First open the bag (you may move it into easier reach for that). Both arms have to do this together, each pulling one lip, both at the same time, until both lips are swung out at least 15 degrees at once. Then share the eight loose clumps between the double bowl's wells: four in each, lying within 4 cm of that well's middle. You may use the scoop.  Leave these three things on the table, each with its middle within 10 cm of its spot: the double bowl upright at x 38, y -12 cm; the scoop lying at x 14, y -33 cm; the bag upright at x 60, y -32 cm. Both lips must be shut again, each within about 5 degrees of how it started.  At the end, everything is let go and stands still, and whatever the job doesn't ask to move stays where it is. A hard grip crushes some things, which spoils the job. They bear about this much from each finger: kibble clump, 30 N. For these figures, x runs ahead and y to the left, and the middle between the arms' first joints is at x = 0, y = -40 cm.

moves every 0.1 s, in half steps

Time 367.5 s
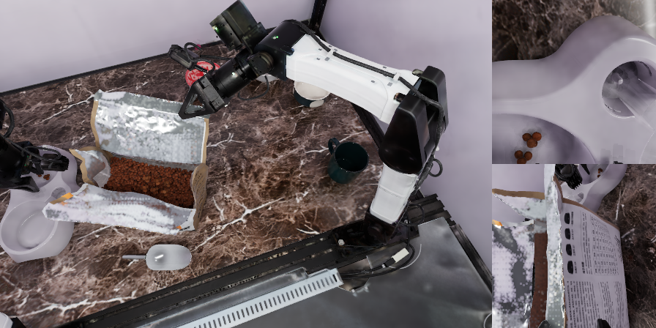C565 R470635342420552469514566574031 L373684322509599491512490401051

L486466446521482502522
L487470450518482502514
L490474473514486500500
L491474504514492500500
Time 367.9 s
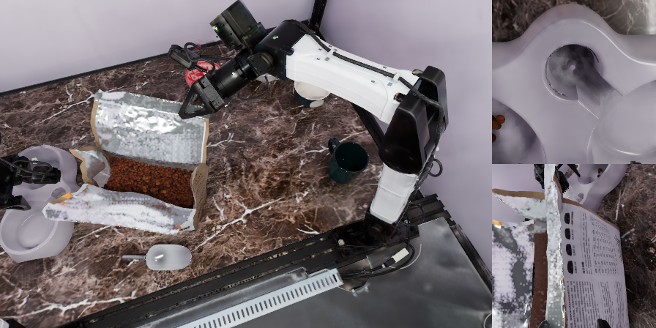C565 R470635342420552469514566574031 L372682314508600496519494402069

L494498512512494499500
L496518508510496498500
L498534504508496497500
L496540505508498497500
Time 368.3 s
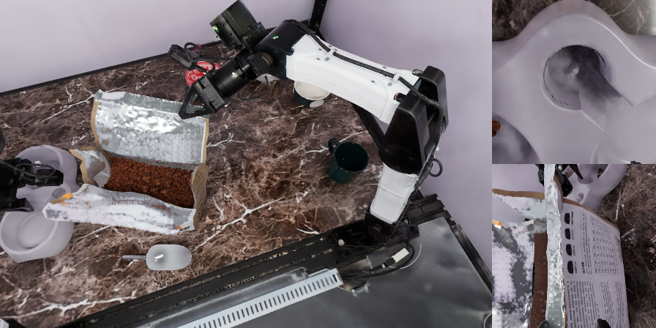C565 R470635342420552469514566574031 L372686314507600497520495402069

L495542511509498499500
L495542513508498497500
L495538511508498497500
L494522512506498498500
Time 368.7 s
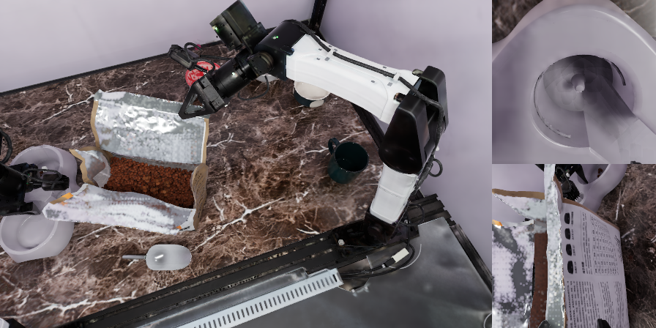C565 R470635342420552469514566574031 L372693314507600498520497402069

L495508511506498498500
L495498511505498497500
L495498506505498497500
L495498503502498496494
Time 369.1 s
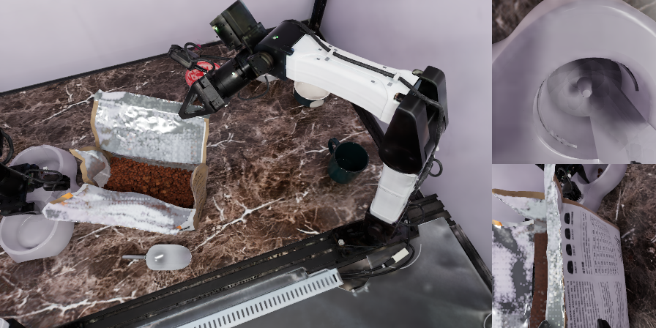C565 R470635342420552469514566574031 L372693315507600499520498402068

L498498504502498496494
L500498503502498496488
L500496503502498496488
L500496503502498499488
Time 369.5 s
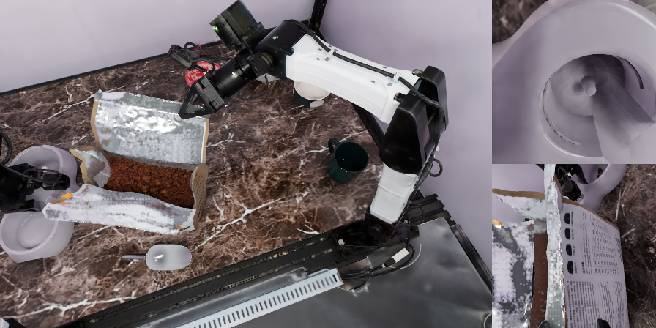C565 R470635342420552469514566574031 L372693315508600500521498402054

L500496503502500499488
L500496500500500500488
L500498500500500500488
L500496500500500500494
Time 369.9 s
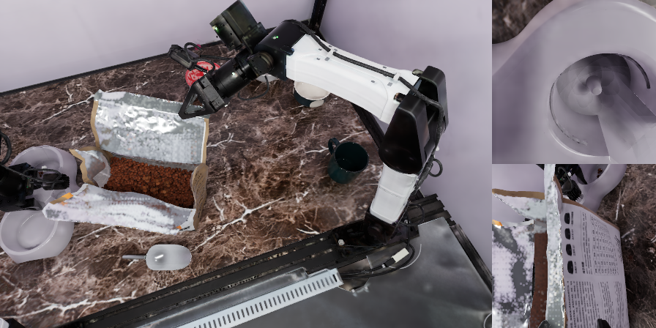C565 R470635342420552469514566574031 L371693315508600501521499402050

L500496500500500500494
L506496505500498500494
L512494511500498500504
L515494514
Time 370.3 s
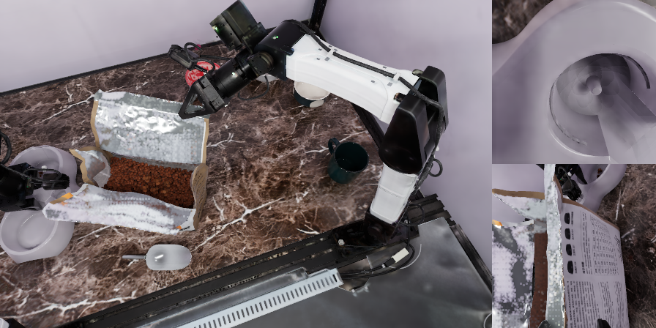C565 R470635342420552469514566574031 L371693315508600501522499402050

L512494514
L516492516
L522492517500498500500
L524490520
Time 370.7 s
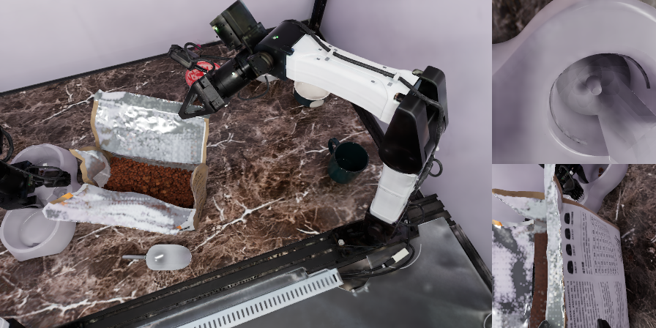C565 R470635342420552469514566574031 L372693317508600501524499403050

L523490518
L518490515
L514492510
L510494508
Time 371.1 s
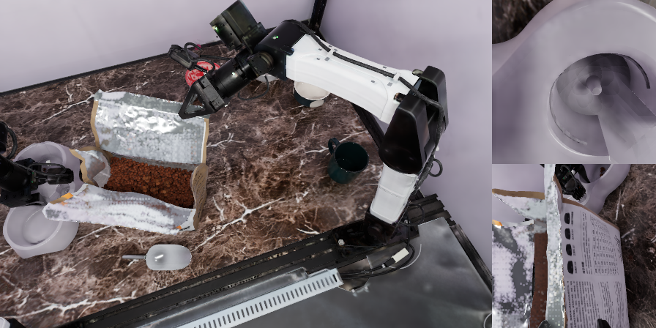C565 R470635342420552469514566574031 L374693318508600501525499403050

L510494508
L510494508
L510492508
L509494506
L505496504
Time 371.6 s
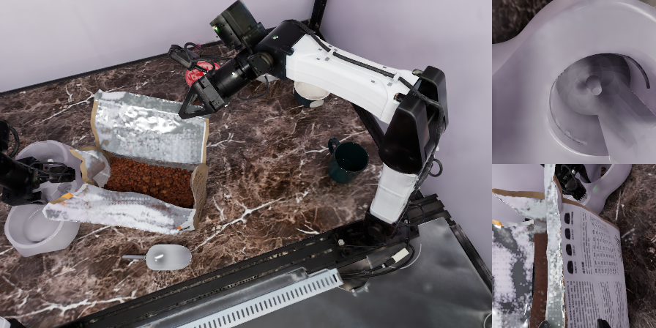C565 R470635342420552469514566574031 L375692319508600501524499403050

hold
hold
hold
hold
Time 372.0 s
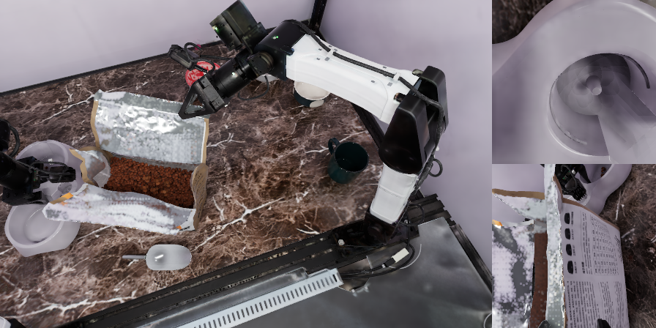C565 R470635342420552469514566574031 L375692319508600501524499403050

L498500501500500500516
L498500501500500500516
L498500501500500500513
hold
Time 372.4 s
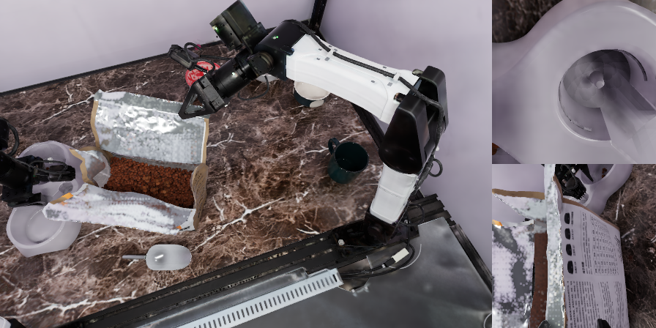C565 R470635342420552469514566574031 L375692319508600501524499403065

L499504496
L499504496
L499468496
L499432496
L503416498
L503414498
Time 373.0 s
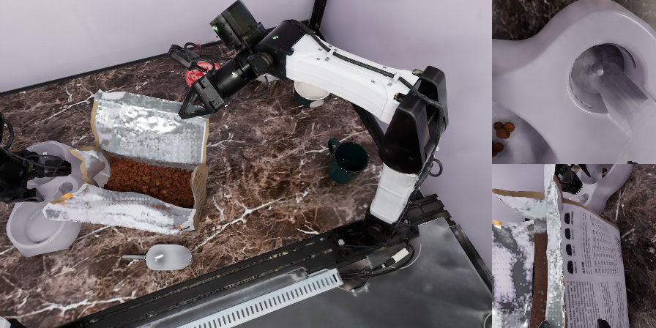C565 R470635342420552469514566574031 L375686320509600500524498403065

L515398490501502502494
L522376487501504502494
L544354489506508501488
L563346485508512501488
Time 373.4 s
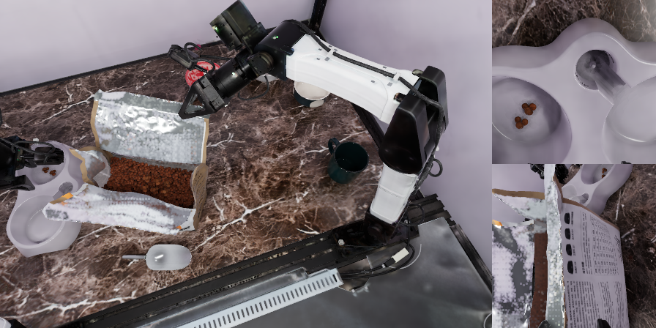C565 R470635342420552469514566574031 L378671322508600502521500402055

L588356475508516501488
L601366470509518499488
L611378471512520499488
L612384472513518498488
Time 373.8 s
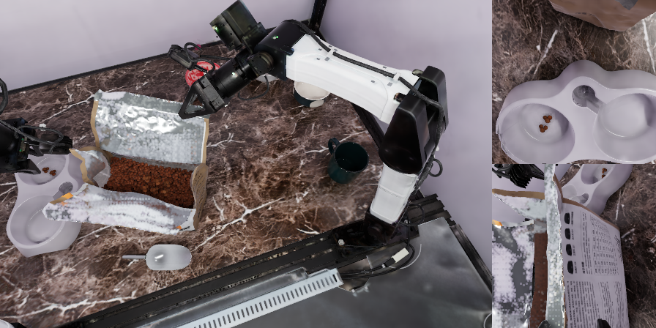C565 R470635342420552469514566574031 L394652321509599507509506401037

L602402475515514497488
L592418477515512494490
L580432478515510494494
L555446484514506495500
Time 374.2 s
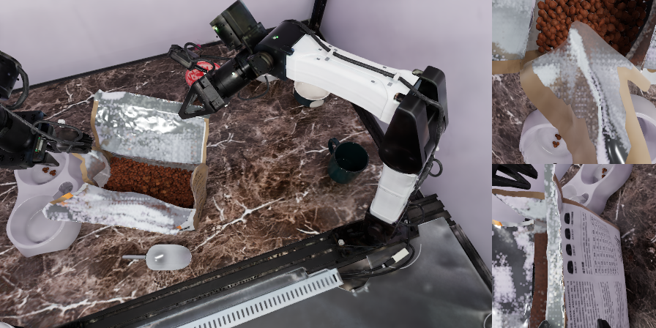C565 R470635342420552469514566574031 L409642319511599511500511401026

L559446490517506496500
L565442491520506493500
L577436492521510492500
L561444493520508493500
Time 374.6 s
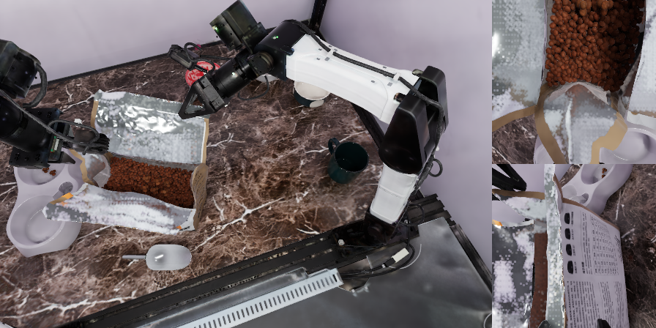C565 R470635342420552469514566574031 L420637319514598515494516401026

L563456492515508494500
L567472492511506495500
L573480493509508496500
L570510492500506500500
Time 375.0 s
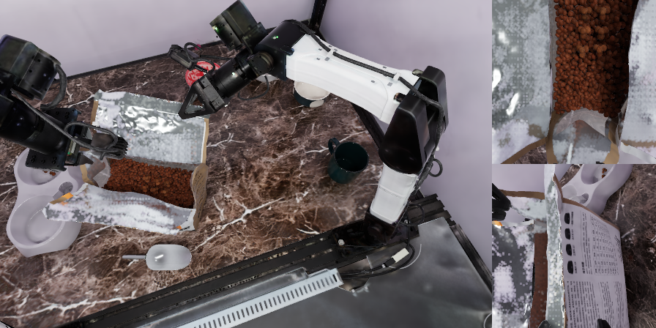C565 R470635342420552469514566574031 L431633316518597518489520403026

L557542497489504505500
L547566501482500510500
L534576500479498512500
L522570499482498513500
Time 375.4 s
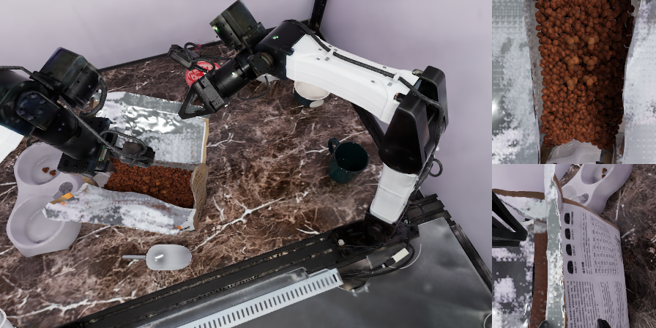C565 R470635342420552469514566574031 L439642315515599508486510402026

L510562498484498512500
L503554498486498512500
L503550498488498511500
L502542496491498509500
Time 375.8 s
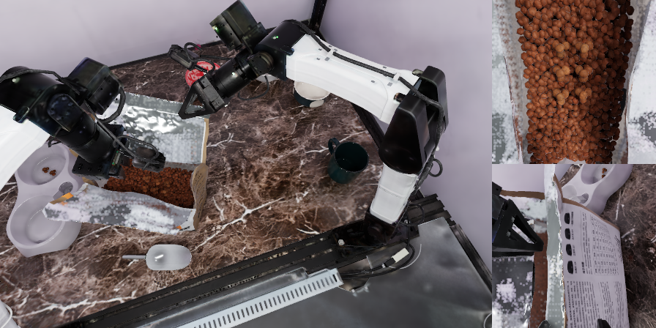C565 R470635342420552469514566574031 L441648315512599501486502401026

L500536497493498507500
L500532500496498508500
L501532502496500508500
L501534502496500508500
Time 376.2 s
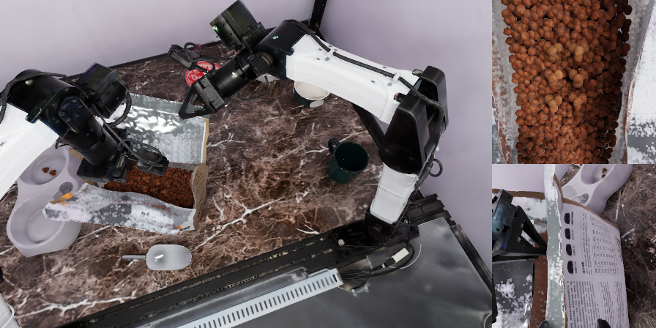C565 R470635342420552469514566574031 L441651314510599497487499401026

L500534503496500508500
L500530503497500507500
L498524504
L498520504
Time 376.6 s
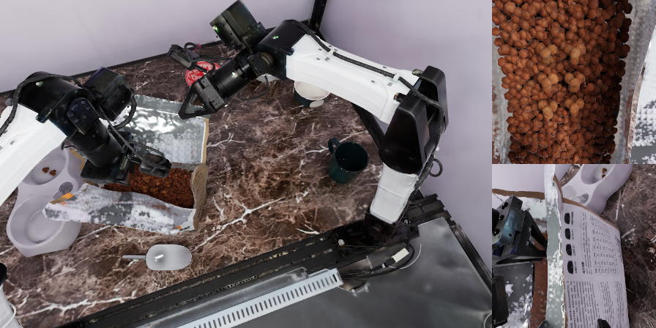C565 R470635342420552469514566574031 L441654314509599495487496401026

L499516506
L499514506
L499514506
L499514506
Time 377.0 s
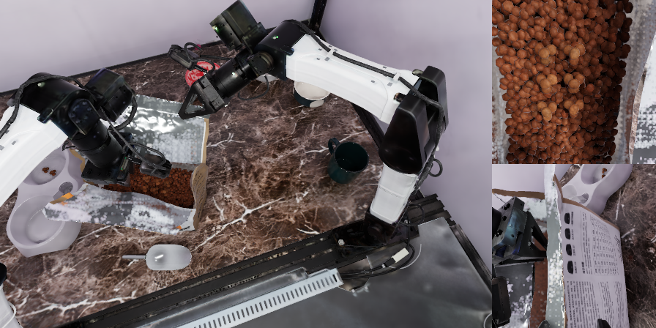C565 R470635342420552469514566574031 L441655314508599494487495401026

L499510506
L499504506
L499502506
hold
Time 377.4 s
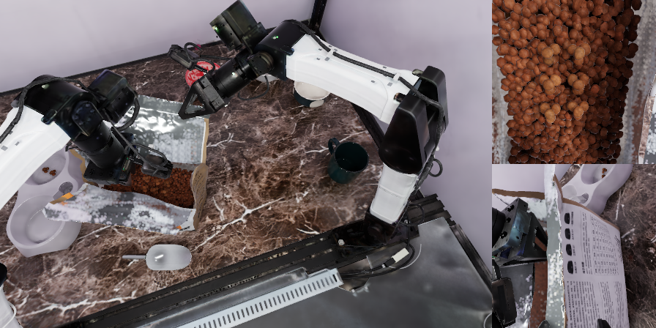C565 R470635342420552469514566574031 L441656314507600496487497401026

hold
hold
hold
L498514494496502501500
L499528491496502501500
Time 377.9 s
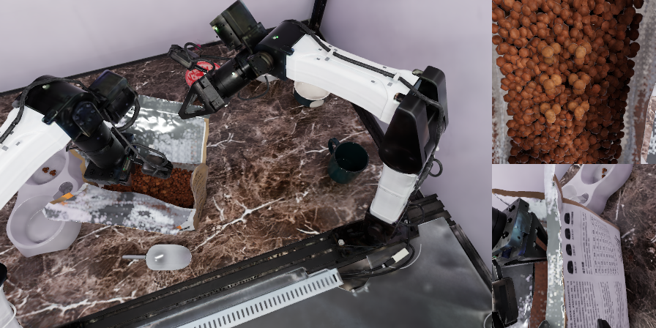C565 R470635342420552469514566574031 L441657314506600495487496401026

L500544490
L504548495
L508534501504502495500
L511512509508502494500
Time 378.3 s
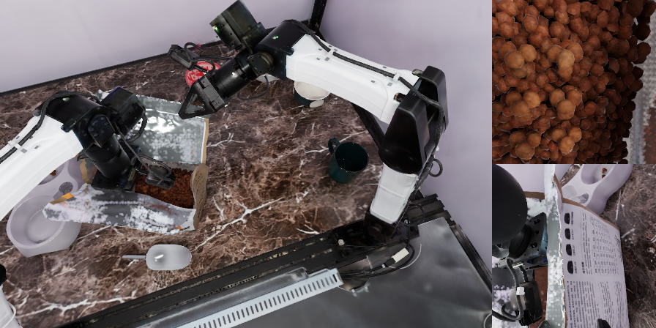C565 R470635342420552469514566574031 L440665312504600491487492401025

L511500505507502493500
L518502502504502495500
L526502499
L530504498
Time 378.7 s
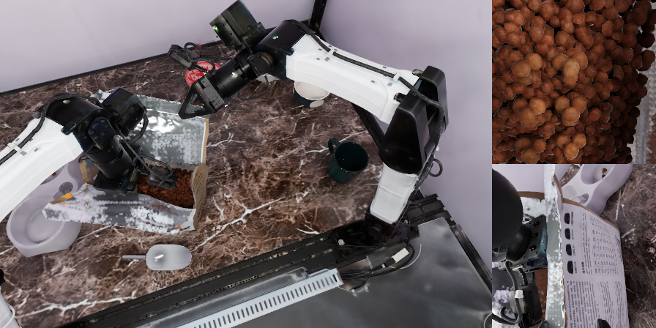C565 R470635342420552469514566574031 L442665313505600493486494401025

L530502498
L526502499
L524502500
L522502499
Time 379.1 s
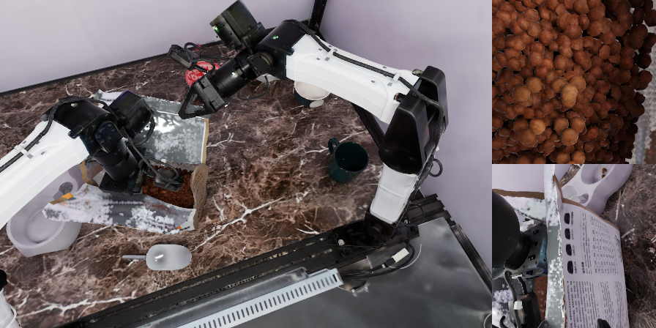C565 R470635342420552469514566574031 L444666312505600494485495401025

L518500502
L516500501
L513504501
L511506502
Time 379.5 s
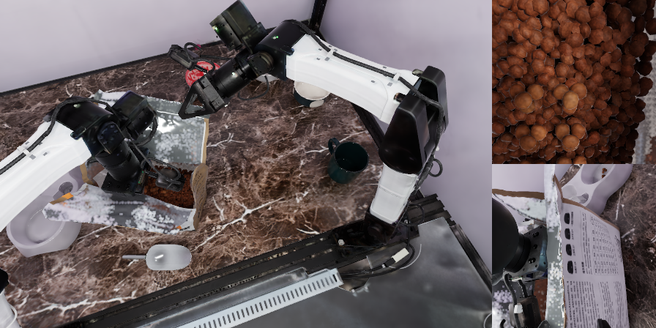C565 R470635342420552469514566574031 L445666312505600495486495401025

L511506502498500497495
L511506502498500497495
L510506500498500497495
L509506499498500497495
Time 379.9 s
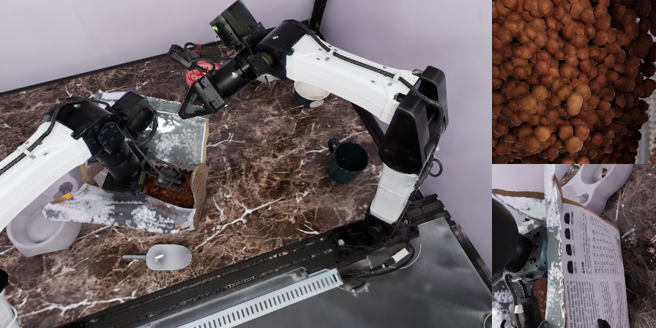C565 R470635342420552469514566574031 L445666313505600495486496401020

L510506498498500497495
L508506497496500498495
L508506497496500498495
L507506495496502498495
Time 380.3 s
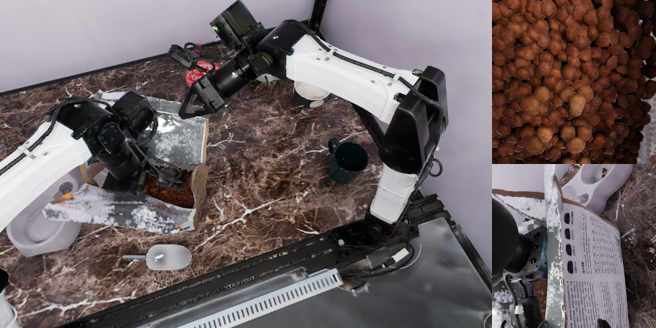C565 R470635342420552469514566574031 L445666313506600496486496401017

L507504495496502498495
L507504495496502498508
L507504495
L507506495
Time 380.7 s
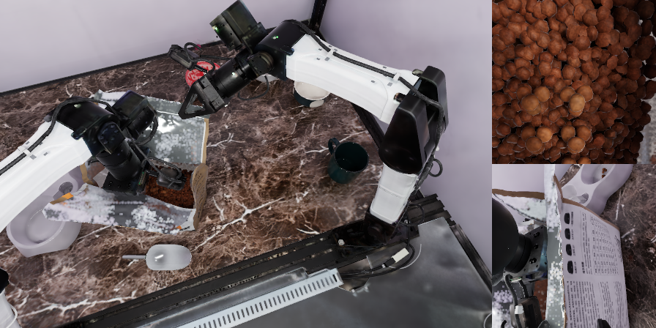C565 R470635342420552469514566574031 L445666313506600495486496401017

L507504495
L507504495
L507504495
L507504495
L507504495
L505494497
L505482497
L502446499501502494500
L497412500507500493500
L482370503518500487500
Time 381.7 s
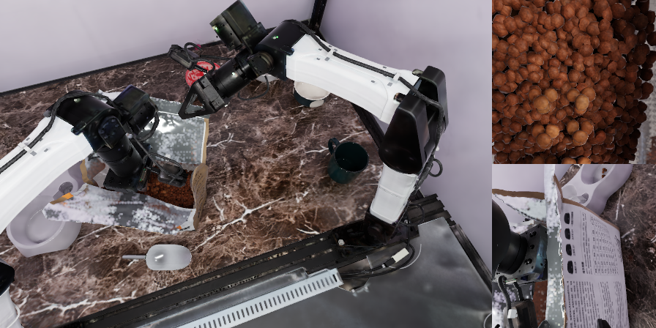C565 R470635342420552469514566574031 L447662314507600496486497401017

L470344502526500484500
L443336503532500483500
L443364499527500486500
L427360505534500486500
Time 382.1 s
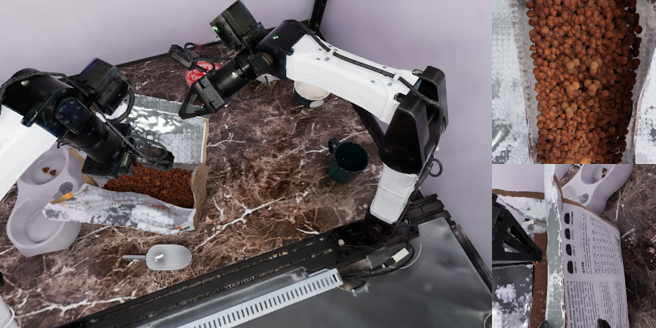C565 R470635342420552469514566574031 L444646316514599506487508401017

L418388509530502491500
L408404516527502493500
L408418516525502494500
L403440519519502499500
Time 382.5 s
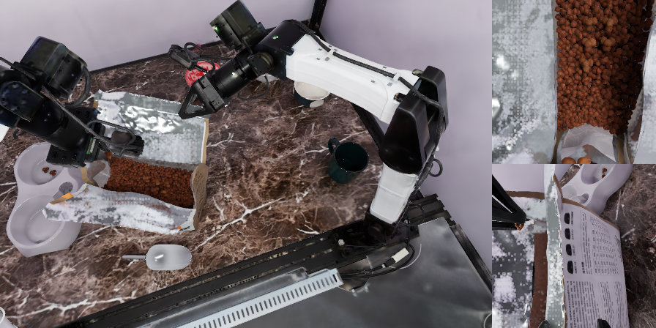C565 R470635342420552469514566574031 L432638320516598514490516402017

L406460515516504501500
L404474516512504504500
L429474506511506502500
L427484507508504504500
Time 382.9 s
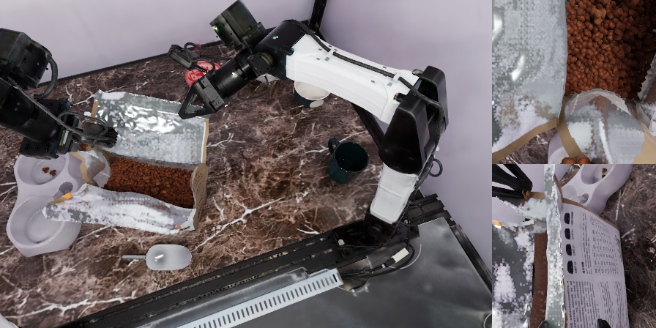C565 R470635342420552469514566574031 L420638324514598515491516402017

L424492510506506505500
L412500513503504508500
L425502511502502506500
L424512514500502507500
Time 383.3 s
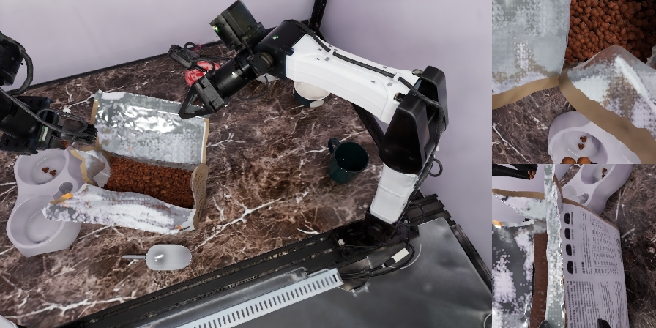C565 R470635342420552469514566574031 L410639326512598515491516402017

L423524515499504508500
L415532518497504510500
L425524516499502508500
L428530519500502507500
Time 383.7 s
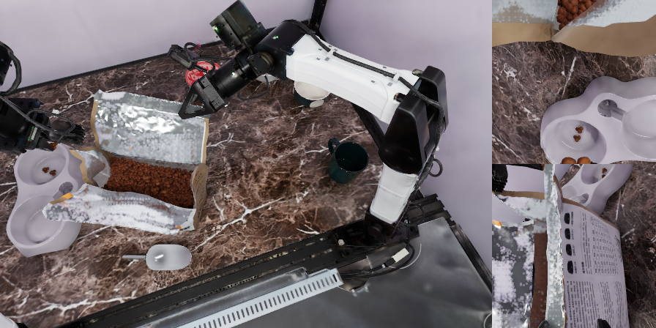C565 R470635342420552469514566574031 L401645328510599511491511401017

L434540517500504507500
L427550517499504508500
L438538517500502507500
L435542519500502507500
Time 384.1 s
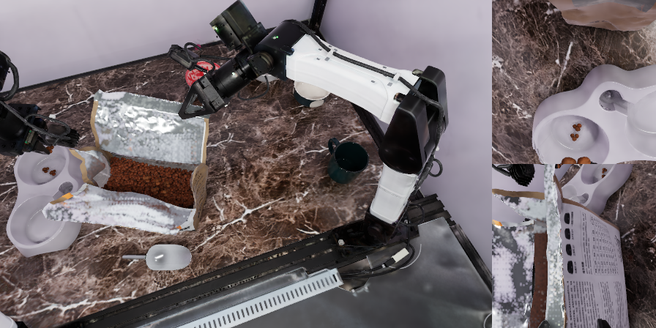C565 R470635342420552469514566574031 L394654330510599507491507401017

L438546517502502506500
L434558517499502506500
L442546514499502506500
L437546518500502507500
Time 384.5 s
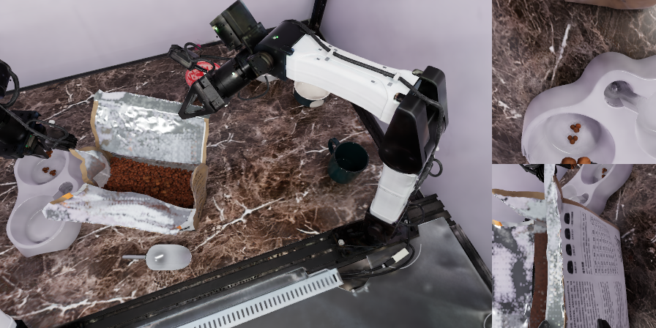C565 R470635342420552469514566574031 L388663332510599503491504400017

L437548518500502507500
L433556516499502506500
L440546513499502506500
L439544511499502506500
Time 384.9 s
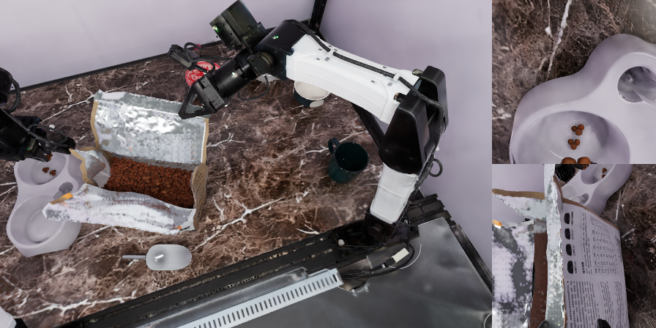C565 R470635342420552469514566574031 L382673335510599500492501400017

L444534510500502507500
L447530508500502507500
L450528506500502507500
L455520505500502507500
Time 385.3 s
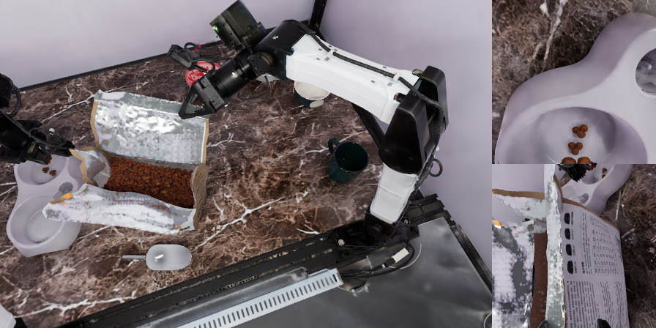C565 R470635342420552469514566574031 L378679336510599498491499400017

L458510503500502507500
L460506502500502507500
L460502502502502506500
L460498506503502508500
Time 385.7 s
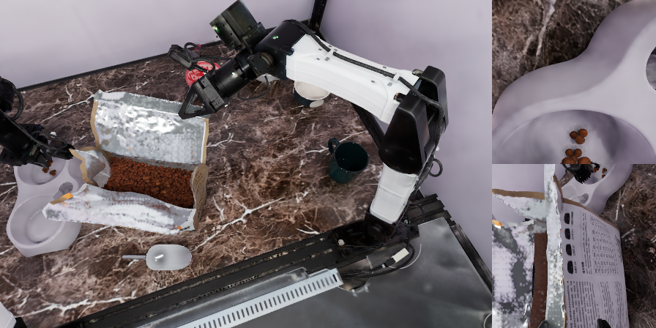C565 R470635342420552469514566574031 L376684336510599495491496400017

L460494506505502507500
L461494508505500507500
L463490509506500508500
L465484510506500508500
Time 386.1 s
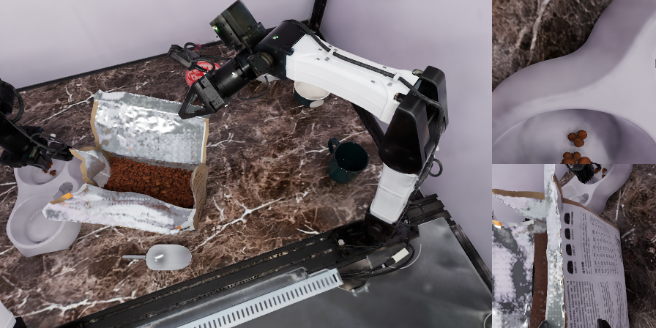C565 R470635342420552469514566574031 L374686336510599494491495401017

L468480510507502507500
L470476509507502507500
L470476506507502507500
L472476505507500507500
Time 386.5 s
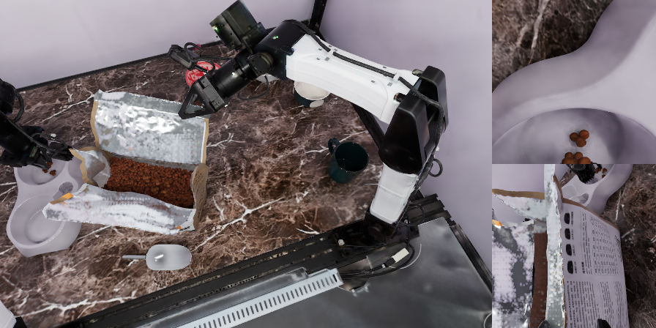C565 R470635342420552469514566574031 L374686336510599494491495401017

L472476505507500507500
L475476506507500507500
L482478505506502505500
L492480506505502504500
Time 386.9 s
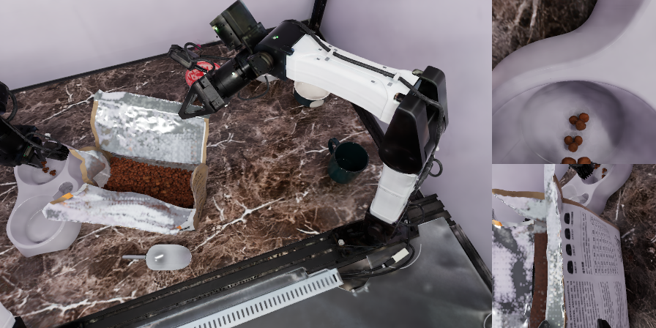C565 R470635342420552469514566574031 L370686337508600496491496400017

L498484504
L500486500
L503488498
L503488498
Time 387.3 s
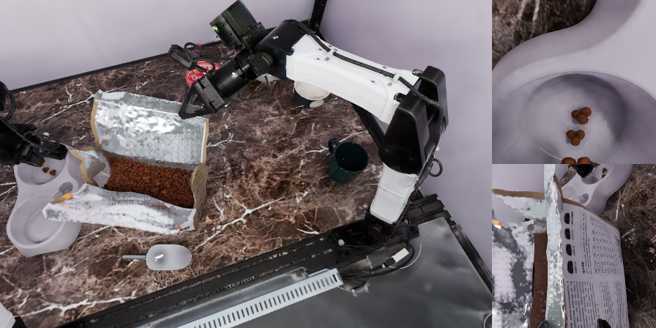C565 R470635342420552469514566574031 L370685337507600497491497400017

L503490498
L503494498
L502500496
L502504496
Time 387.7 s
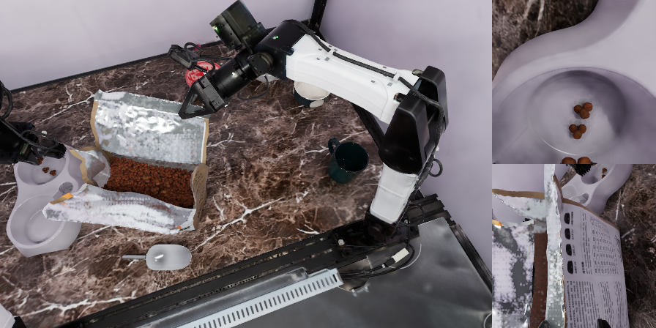C565 R470635342420552469514566574031 L370683337507600498491499400017

L502504496
L502506496
L502504496
L502504496
L502504496
L502504496
L502504496
L502504496
L503504498
L502504499
L505518507
L505534514
L508548521
L509560530
L508574526
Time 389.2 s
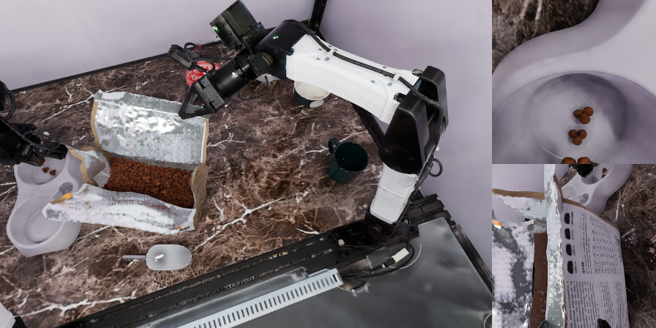C565 R470635342420552469514566574031 L370686338507600496491497400017

L508580521
L505566518
L505558514
L505546514
